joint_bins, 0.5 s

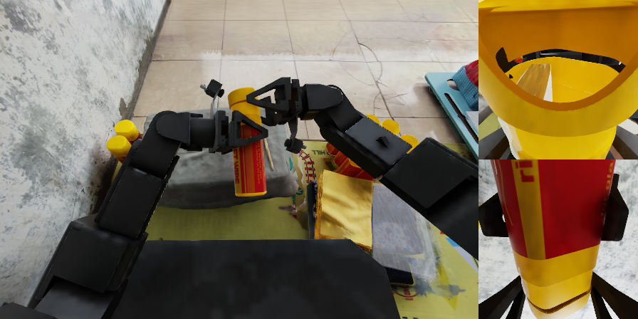R joints -35 24 51 -75 55 -29 -59, 533 1 450, -13 98 11, -39 -15 91, 64. L joints 12 -12 -22 104 81 6 -67, 477 -13 418, 11 -96 -26, -39 -29 88, 63. Torso joints 320. Base. Camera 219 23 775, 49 0 -87, -1 -100 0

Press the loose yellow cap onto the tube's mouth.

126 128 130 130 127 125 122 151 128 128 128 128 128 128 128 135 128 128 128 128
